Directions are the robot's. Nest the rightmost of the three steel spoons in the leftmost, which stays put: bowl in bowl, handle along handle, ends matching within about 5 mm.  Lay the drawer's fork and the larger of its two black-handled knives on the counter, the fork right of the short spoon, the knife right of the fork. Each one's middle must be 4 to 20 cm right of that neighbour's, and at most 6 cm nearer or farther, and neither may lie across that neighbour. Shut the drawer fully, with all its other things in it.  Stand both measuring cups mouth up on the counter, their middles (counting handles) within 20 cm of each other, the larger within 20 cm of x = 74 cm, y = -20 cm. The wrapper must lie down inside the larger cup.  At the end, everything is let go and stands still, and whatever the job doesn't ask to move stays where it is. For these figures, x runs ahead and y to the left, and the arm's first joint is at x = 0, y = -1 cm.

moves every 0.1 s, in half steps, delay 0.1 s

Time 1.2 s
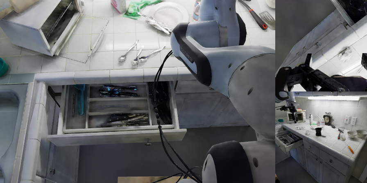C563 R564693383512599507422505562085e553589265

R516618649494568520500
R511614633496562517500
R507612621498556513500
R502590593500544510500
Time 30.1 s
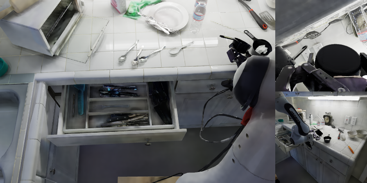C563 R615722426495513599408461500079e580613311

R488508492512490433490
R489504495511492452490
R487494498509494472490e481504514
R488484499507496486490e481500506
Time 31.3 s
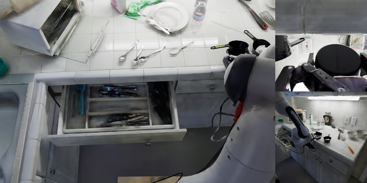C563 R614725426493509599400500493079e578616316

R499494494
R499494497
R499494497
R499494497
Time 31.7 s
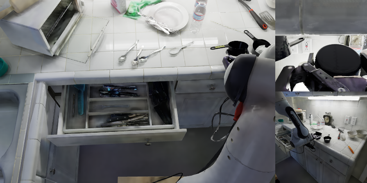C563 R614725425493509599400500493079e578616316

R501496498
hold
hold
hold
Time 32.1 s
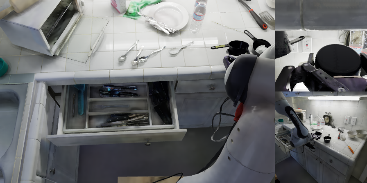C563 R614724425493508599400500493079e578615315

R497504501
R497502501
R497502501
R497502501
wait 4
R500520500
R500538500
R499546502
R501548503e486538539
R503542507e479538541
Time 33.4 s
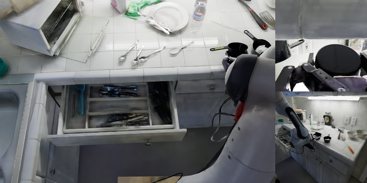C563 R613727424493509599400500493079e578616316

R505538511
R504526515
R508518517
R509510518
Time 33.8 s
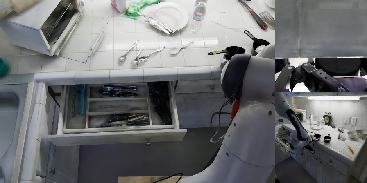C563 R612732423491510599400501491079e577619319

R510506517
R510506517
R511506515
R507508515503502502514
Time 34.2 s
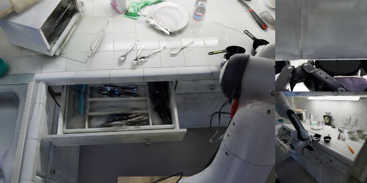C563 R613732424492510599400501492079e577620319

R503508509501502503507
R503506507501500503507
hold
hold
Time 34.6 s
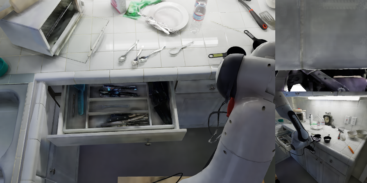C563 R613733426493509599400500493085e575622321

R502498497
R501498496
R498498496
R498498496
R498498496
R498498496
R498498496
R498498496
R498498496
R498498496
R498498496
R498496496
R498496499
R498496499
R498494499
R498496499
R498496499
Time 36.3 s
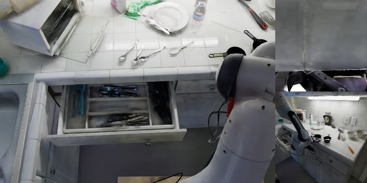C563 R614733425493509599400500493085e576622322

hold
hold
hold
hold
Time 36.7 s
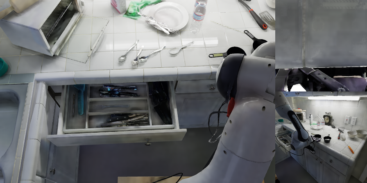C563 R614733425493508599400500493085e576621321

hold
R501508496
R501516488
R503512456
R506508427e486490495
R510500397e485480487
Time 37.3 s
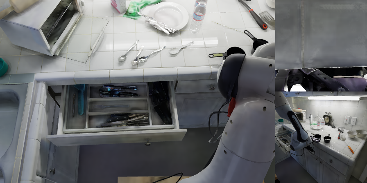C563 R614734422492509599400498492085e576621321

R512492380
R503468383488498499500
R500446391478494500500
R493412429462488506500e448384389
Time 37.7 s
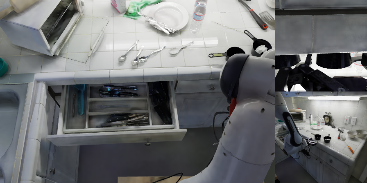C563 R616735407492510599400498492085e576619319

R489390463447484510500e440374362
R475380495439484511500
R460380512436484509500
R433402524436488502500
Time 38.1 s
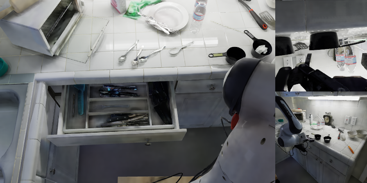C563 R613723398479535591402490481085e570602301

R411426534436490495500
R379456546436492488500
R358476555436492483500
R396488550454498486500
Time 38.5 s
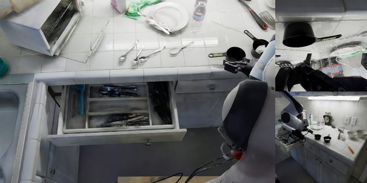C563 R597712401471564571404484475085e564593286

R404494551460500485500
R442498538470504487500
R435496542466502486500
R445496542472504488500
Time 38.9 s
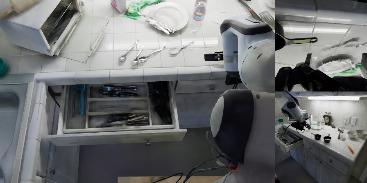C563 R581711405471578555405484473085e560593284

R423496552469510489500
R432502550474512489500
R407506558466516489500
R426508551472516491500
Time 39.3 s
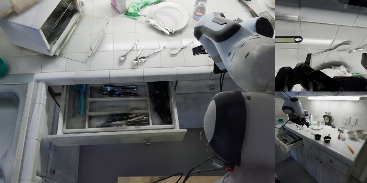C563 R568709408476588540404485476085e557593286

R414512558467532495500
R431514552473536496500
R413516557467550495500
R428516552473544494500
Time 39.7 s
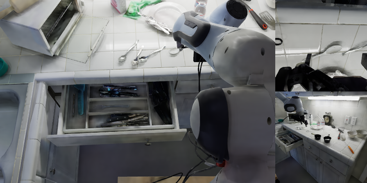C563 R555710412482594529402484489085e552595290

R417518557470560494500
R441516551480550494500e447536556
R426520556476568493500e434548564
R410524557473584494500
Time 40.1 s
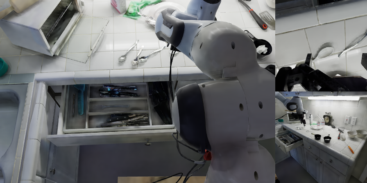C563 R544712416489597519402485516085e545599296

R393528560470600494500
R388530564471600492500
R393532565474596489500
R419528558481578489500
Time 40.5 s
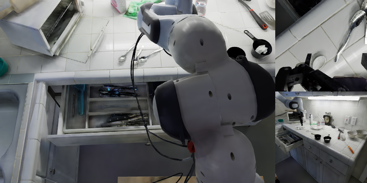C563 R530715419494600507420491560085e536605303

R435522552487560491500
R455514542492538494500
R466508532495522497500
R471502524497512501500
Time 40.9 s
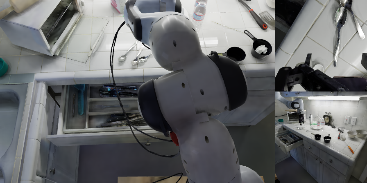C563 R523718423500600501439499579085e530612310

R472502520499508502500
R473502515499506502500
R471502514499506502500
R474504514
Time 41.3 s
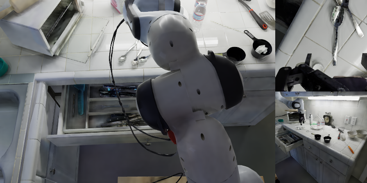C563 R523718425500600499442501581085e528614311

R480504511
R491504506
hold
R503498499
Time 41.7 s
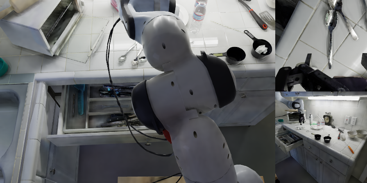C563 R519719427501600499443501582085e526616313

R504496498
R502496497
R501498496
R499498494
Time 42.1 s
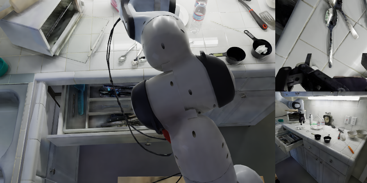C563 R520719427501600500443501582085e526617313

R499498494
R499498494
R499498494
R499498494
R499516494501498503478
R497534493501498503478
R496552495502498501460
R496564499502496501468
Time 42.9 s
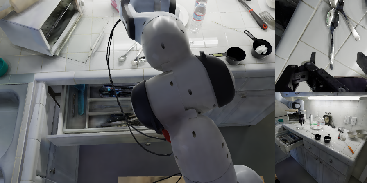C563 R520720426500600499444501583072e526617313

R497570508504496501461
R501572513506494499470
R503566517507494500478
R505560518507494500488
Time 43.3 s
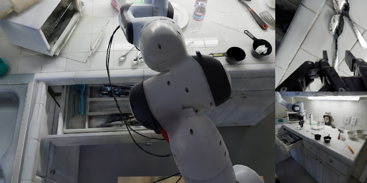C563 R519728423500600497444503583029e525618314

R504550519507496500500
R505546521507496500500
R504534519507494500500
R505524518507494500500
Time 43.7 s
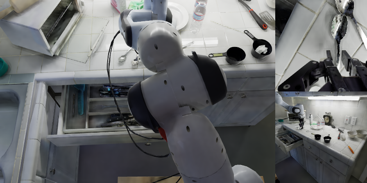C563 R519734424500600497444502583021e524621315

R505518518504494501500
R505514518504496501500
R505512518506496502500
R503512517504496501500
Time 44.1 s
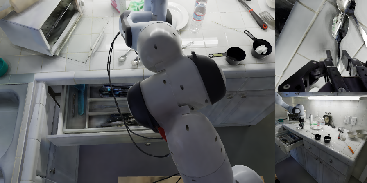C563 R519735424500600497444502583021e524621316

R501512516504496501478
R502510511503496499478
R499506509503498499482
R498502506503500499491
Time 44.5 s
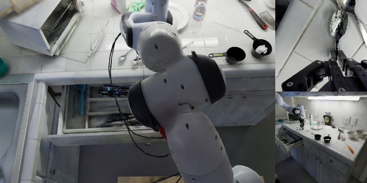C563 R519737425500600499442501582009e524622316

R499500504501500498494
R499500502500500500494
R500500500500500500494
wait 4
R500480500
R500458500
R486444500500492500494
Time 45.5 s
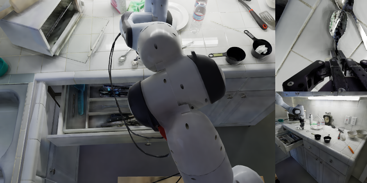C563 R519736426500600500442500581006e524622317

R470432494498484499494
R450442485497472498494
R434456479495464497494
R427472476493458495494
